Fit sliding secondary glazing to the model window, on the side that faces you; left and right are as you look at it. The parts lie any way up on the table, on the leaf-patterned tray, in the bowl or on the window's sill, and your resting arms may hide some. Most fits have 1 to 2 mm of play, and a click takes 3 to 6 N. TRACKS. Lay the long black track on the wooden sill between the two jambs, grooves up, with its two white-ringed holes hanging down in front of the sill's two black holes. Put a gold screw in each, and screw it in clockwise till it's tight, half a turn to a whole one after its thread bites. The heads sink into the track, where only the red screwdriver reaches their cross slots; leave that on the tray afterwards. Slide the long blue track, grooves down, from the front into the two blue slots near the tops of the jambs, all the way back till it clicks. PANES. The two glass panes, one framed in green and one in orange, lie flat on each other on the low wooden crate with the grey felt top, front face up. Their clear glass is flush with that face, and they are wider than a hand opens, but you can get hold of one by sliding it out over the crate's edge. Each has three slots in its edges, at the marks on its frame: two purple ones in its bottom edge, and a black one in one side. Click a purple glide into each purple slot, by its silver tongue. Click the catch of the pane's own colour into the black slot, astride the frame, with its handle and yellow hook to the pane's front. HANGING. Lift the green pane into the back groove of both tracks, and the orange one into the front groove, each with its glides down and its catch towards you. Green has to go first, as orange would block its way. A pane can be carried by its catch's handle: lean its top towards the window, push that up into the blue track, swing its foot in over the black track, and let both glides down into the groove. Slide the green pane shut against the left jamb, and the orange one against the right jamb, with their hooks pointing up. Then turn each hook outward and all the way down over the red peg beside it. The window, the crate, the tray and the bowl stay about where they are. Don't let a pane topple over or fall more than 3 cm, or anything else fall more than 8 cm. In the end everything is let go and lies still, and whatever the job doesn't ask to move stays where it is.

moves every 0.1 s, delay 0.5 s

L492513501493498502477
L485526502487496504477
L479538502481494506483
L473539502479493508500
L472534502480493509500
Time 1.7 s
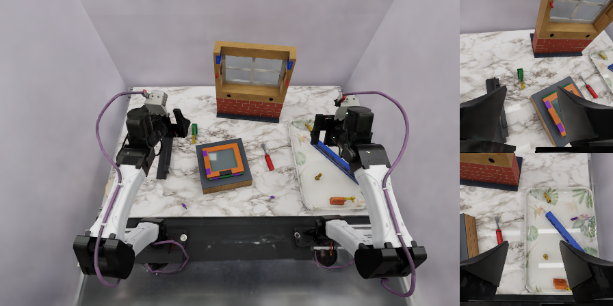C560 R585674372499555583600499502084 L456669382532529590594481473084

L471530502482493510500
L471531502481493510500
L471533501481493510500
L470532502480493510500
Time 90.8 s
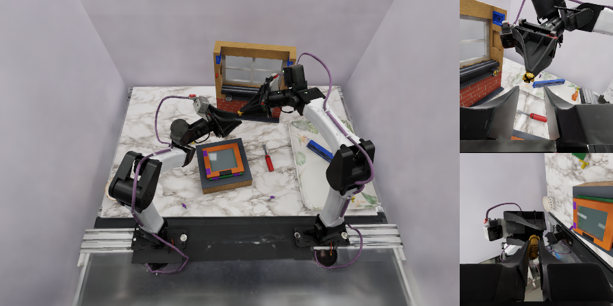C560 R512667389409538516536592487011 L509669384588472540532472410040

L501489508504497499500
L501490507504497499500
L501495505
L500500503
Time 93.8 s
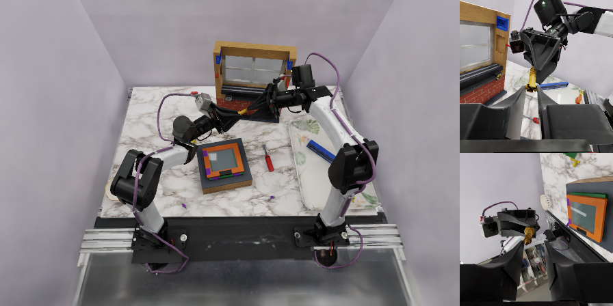C560 R520668389409540515537591483032 L511667387586472542535473410018

R509476491505499502500 L500498499
R507477490504499502500 L500498499
R506479491504499502500
R506479491504500502500
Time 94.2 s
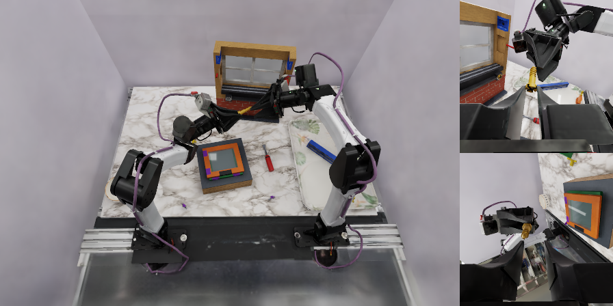C560 R523668389410540515538591482032 L511667387586472542535473410018

R506479492504500502500
R505480493504500502500
R503485495503500502500
R501494498
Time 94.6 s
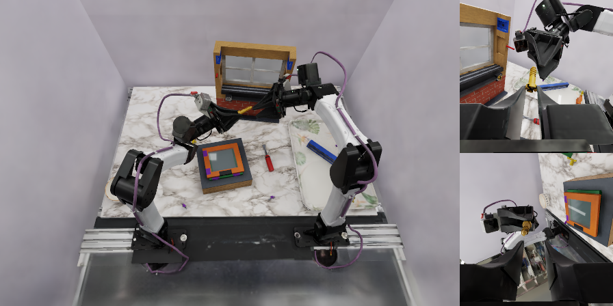C560 R524667388410540515538591483032 L511667387586471542535474410018

R500503500
R499507502
R500507503
R500507503
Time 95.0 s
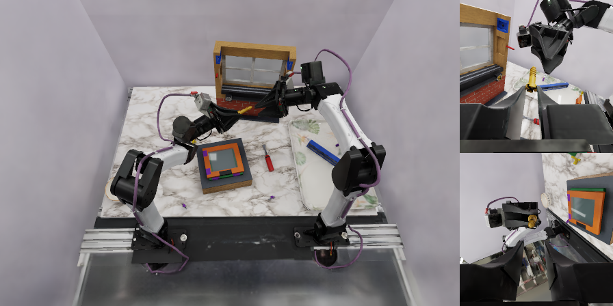C560 R526662387409538516536592486032 L511667387586471542535474410018

R499507503
R499506502
R499506502
R500506503
R499504503
R499503503
R500503503
R500503502
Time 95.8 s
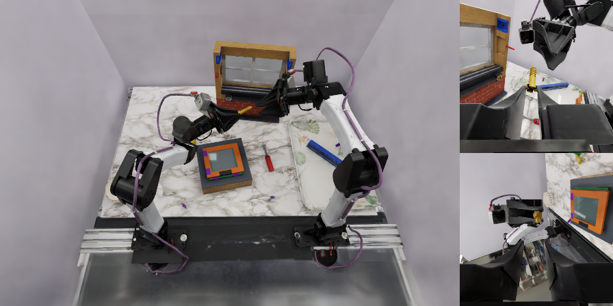C560 R526660386409537516536593487032 L511667387586471542535474410018

R500503502
R500503501
R500502501
hold
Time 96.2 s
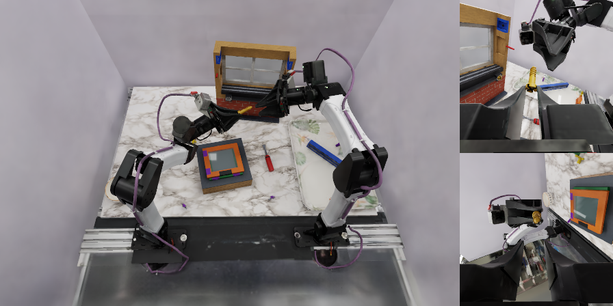C560 R526661386409537516536593487032 L511667387586471542535474410018

hold
hold
R499506502508497497500 L498508506500493502490
R499512503515495495500 L496517513499486505490
